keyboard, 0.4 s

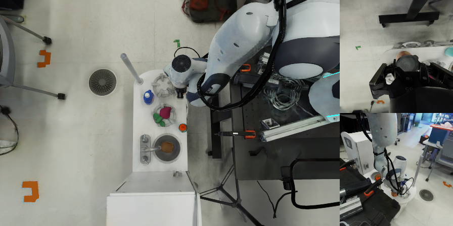R 55 972 255, 4 100 -2, -2 -2 -100, 65. Camera 1035, 0 99 13, 100 0 0

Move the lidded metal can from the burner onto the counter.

> a2 f19 x40
